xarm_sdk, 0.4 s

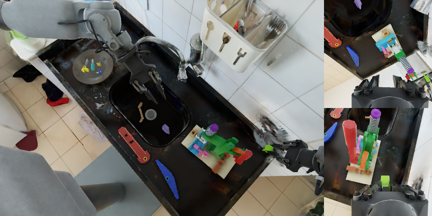R 623 -335 412, 4 40 -92, 93 32 18, 17. L 458 30 480, 3 -73 -68, 88 -31 37, 33. Camera 293 -157 1080, 23 25 -94, 73 -68 0
right.set_servo_cartesian([622.6, -334.9, 412.1, 169.1, -21.3, 112.7])
right.set_gripper_position(166)
left.set_servo_cartesian([457.7, 30.3, 479.7, 151.5, 39.2, 51.7])
left.set_gripper_position(317)

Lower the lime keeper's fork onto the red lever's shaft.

right.set_servo_cartesian([606.2, -304.4, 430.2, 175.8, -26.7, 102.5])
right.set_gripper_position(0)
left.set_gripper_position(321)
